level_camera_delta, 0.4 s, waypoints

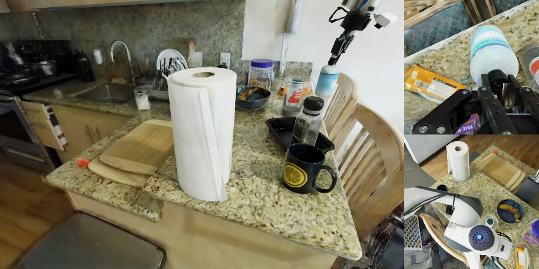R 519 170 821, -13 98 16, -73 2 -68, 26. Camera 388, -2 52 85, 100 3 0

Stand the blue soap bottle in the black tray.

R486474428499505501484
